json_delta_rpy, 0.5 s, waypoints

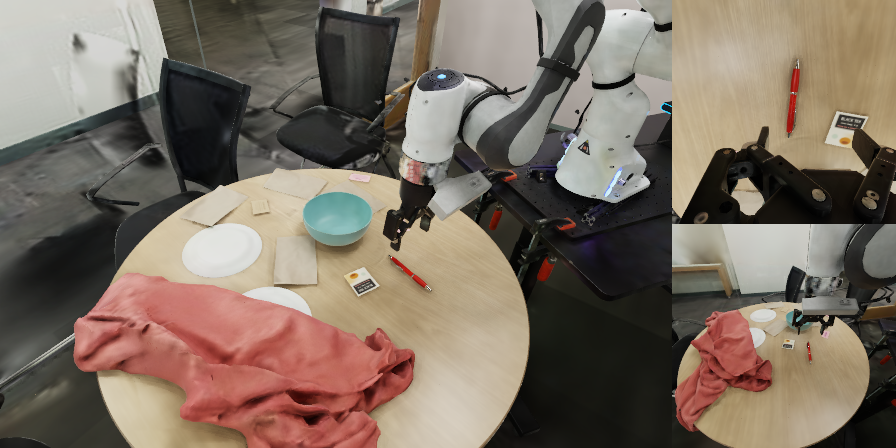R 525 63 117, 0 -2 -100, 93 37 0, 87. Camera 878 616 699, -25 -72 -65, -95 32 0

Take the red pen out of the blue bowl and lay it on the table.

{"arm": {"position": {"x": -6.5, "y": 0.8, "z": 6.0}, "rotation": {"roll": -0.2, "pitch": 0.3, "yaw": -0.4}}}
